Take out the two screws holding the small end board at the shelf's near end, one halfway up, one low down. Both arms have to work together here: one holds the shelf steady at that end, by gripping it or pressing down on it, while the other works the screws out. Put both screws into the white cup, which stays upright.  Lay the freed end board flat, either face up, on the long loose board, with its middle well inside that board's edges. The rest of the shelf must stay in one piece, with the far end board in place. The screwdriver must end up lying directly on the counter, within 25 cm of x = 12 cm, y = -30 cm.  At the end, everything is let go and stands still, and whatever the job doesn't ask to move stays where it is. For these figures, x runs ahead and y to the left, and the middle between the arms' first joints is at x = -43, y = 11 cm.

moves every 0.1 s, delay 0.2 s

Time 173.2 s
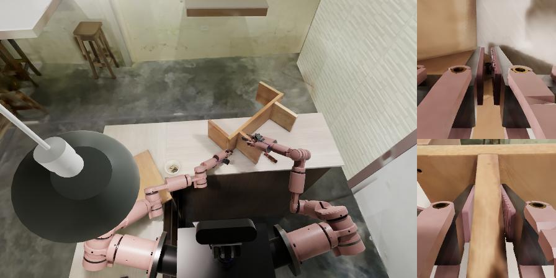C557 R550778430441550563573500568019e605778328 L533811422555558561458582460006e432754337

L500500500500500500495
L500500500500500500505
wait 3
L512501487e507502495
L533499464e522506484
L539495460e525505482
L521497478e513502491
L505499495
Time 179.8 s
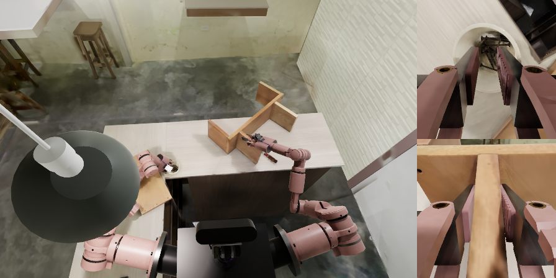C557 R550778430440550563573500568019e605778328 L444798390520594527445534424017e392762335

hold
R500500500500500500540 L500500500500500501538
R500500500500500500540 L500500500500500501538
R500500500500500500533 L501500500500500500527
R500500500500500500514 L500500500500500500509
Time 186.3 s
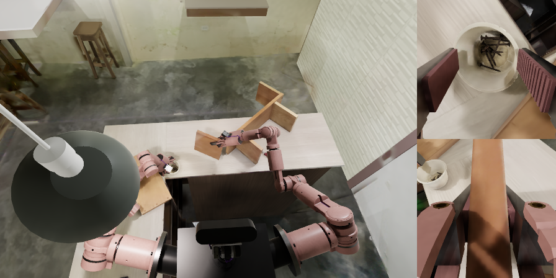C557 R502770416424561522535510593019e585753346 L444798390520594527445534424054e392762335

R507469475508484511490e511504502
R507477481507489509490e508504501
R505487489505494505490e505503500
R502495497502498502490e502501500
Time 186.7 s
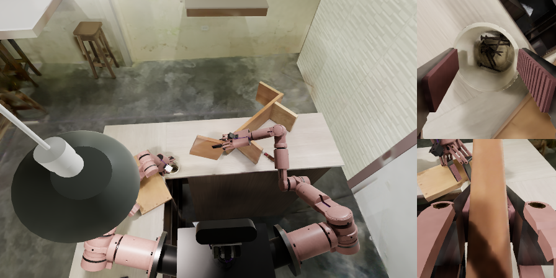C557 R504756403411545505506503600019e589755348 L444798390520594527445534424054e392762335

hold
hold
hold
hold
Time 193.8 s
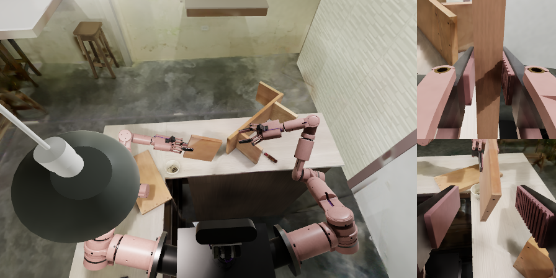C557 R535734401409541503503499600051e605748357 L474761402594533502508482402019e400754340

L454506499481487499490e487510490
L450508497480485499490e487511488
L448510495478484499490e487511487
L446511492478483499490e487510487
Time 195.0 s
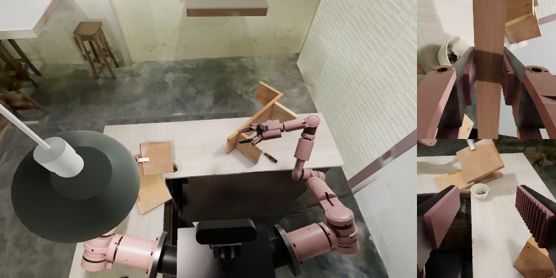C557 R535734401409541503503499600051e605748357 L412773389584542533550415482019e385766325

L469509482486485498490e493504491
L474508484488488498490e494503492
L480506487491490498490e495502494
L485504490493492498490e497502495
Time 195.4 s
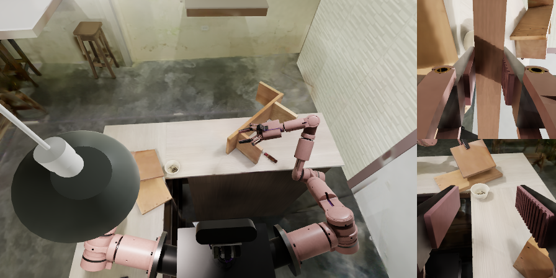C557 R535734401409541503503499600051e605748357 L398778380577548541547413514019e382769321

L492503494496496499490e498501497
L497501498e499500499
hold
hold
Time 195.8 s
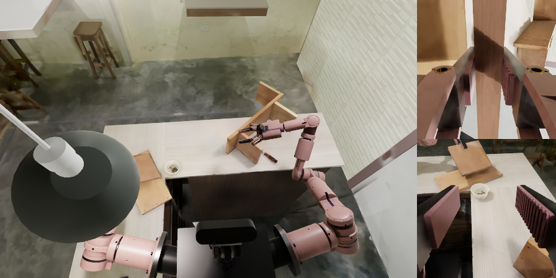C557 R535734401409541503503499600051e605748357 L393779377575550544543414526019e381769319

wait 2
L500511500e501505494
L499531500e503513483
L499536498e503513481
L499519497e502507490
L499505498
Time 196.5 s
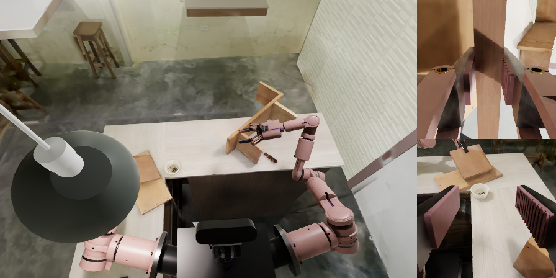C557 R535734401409541503503499600051e605748357 L392787377574550544543413526019e381772316

hold
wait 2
L500503500500500500514
L501506500
L498510499500500500513
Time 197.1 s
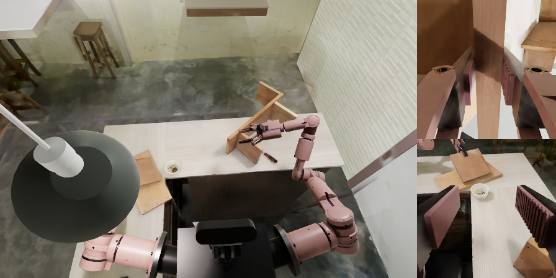C557 R535734401409541503503499600051e605748357 L392790376574550544543414526019e381773313

L495513497e494505487
L497508497e493504488
L496508496500500500514
L495510497500500500514
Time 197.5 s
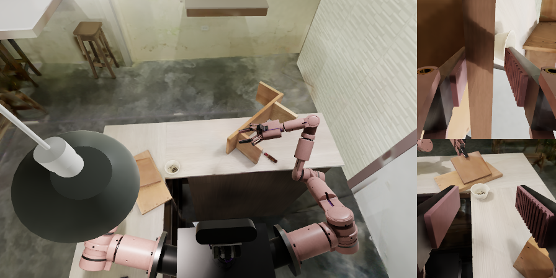C557 R535734401409541503503499600051e605748357 L391794376575550544543413526031e380775310

L494511496499500500509
L496506498
L497506498500500500506
L496507497500500500506
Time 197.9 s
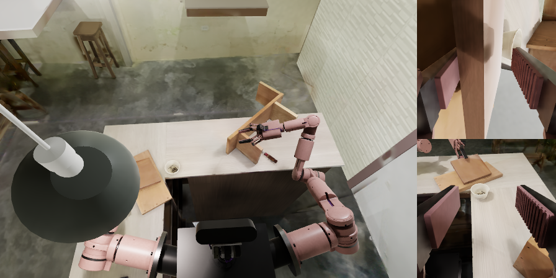C557 R535734401409541503503499600051e605748357 L390797375575550544543413526044e379775308

L496508497500500500505
L496507498
L496506497
L497505498
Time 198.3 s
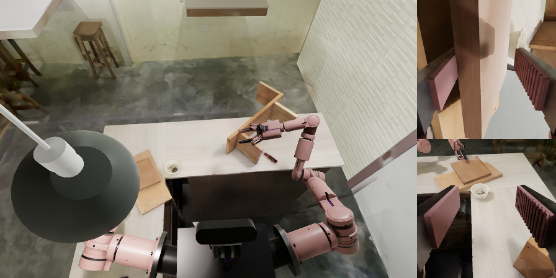C557 R535734401409541503503499600051e605748357 L388800374575550544543413525049e378776306

L496503498
L495501497
L496500497
L496500498
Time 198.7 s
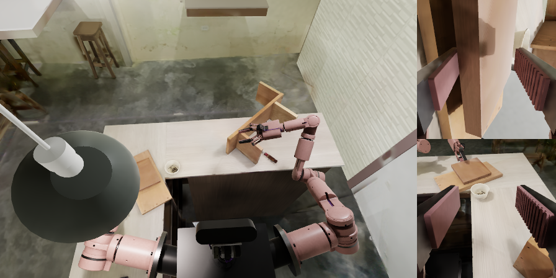C557 R535734401409541503503499600051e605748357 L386801373575550544543413525049e377776305

L496500498
L497500498
L497500499
L497500499
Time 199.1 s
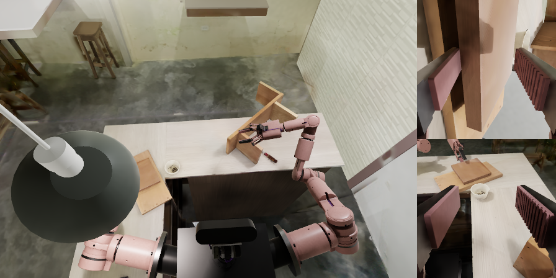C557 R535734401409541503503499600051e605748357 L385801372574550544543413525049e376775305

L498500498
L498500498
L498500499
L498500499
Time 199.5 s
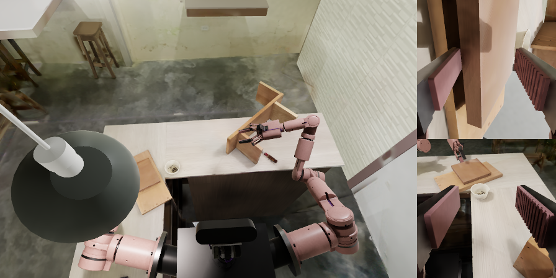C557 R535734401409541503503499600051e605748357 L384801372575550544543413525049e375775304

L498501499
L497501499
L497500498
L498500498
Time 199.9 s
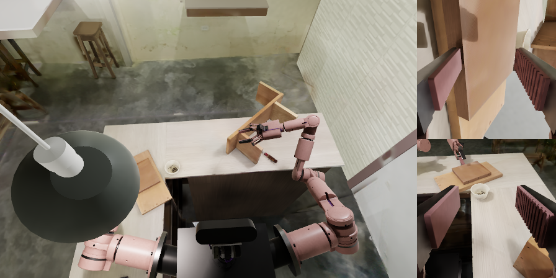C557 R535734401409541503503499600051e605748357 L383801371575550544543413525049e374775304

L498500499
L498500499
hold
hold
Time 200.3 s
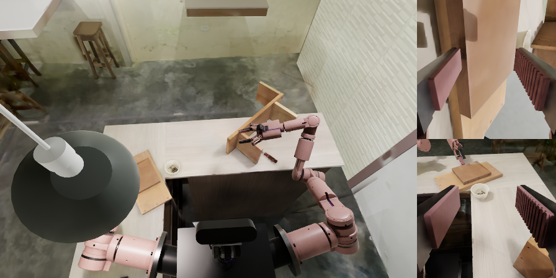C557 R535734401409541503503499600051e605748357 L382801371574550544543413525049e373774304

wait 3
L495483498501500497500e494496502
L487451494504500492500e482487507
L485446492505500492500e481485507
L491473497503499497500e491493504
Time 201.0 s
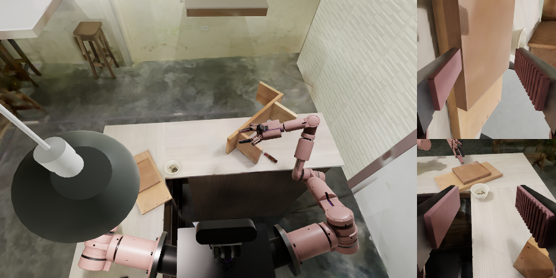C557 R535734401409541503503499600051e605748357 L380796369577546545540411524049e372773304

L498495500
hold
hold
hold
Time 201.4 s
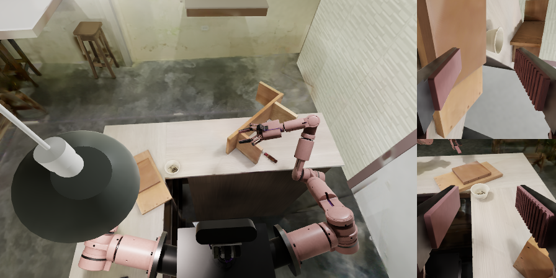C557 R535734401409541503503499600051e605748357 L377785368578541547535409521049e367770306

hold
hold
hold
hold
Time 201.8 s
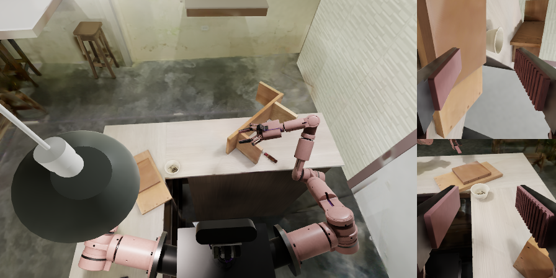C557 R535734401409541503503499600051e605748357 L377785368578541547535409521049e367770306

hold
hold
hold
hold
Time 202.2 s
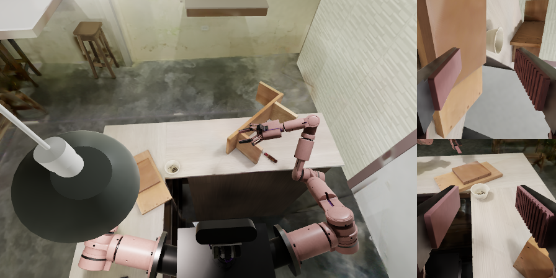C557 R535734401409541503503499600051e605748357 L377785368578541547535409521049e367770306

hold
hold
hold
hold
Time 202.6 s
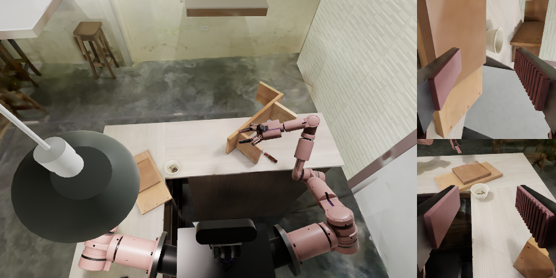C557 R535734401409541503503499600051e605748357 L377785368578541547535409521049e367770306

done
